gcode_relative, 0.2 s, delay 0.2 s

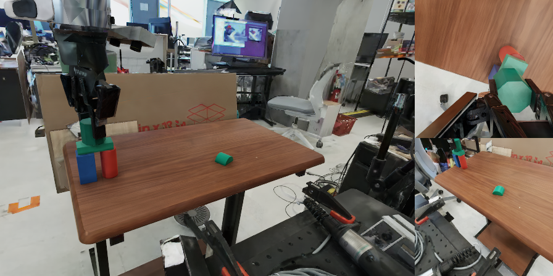R 561 277 102, 0 0 -100, -92 -39 0, 38. Camera 115 314 275, 77 -49 -40, -51 -86 8

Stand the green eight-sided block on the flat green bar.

G91 G1 X0.0 Y0.0 Z0.0 A0.0 B0.0 C0.0 S73.8
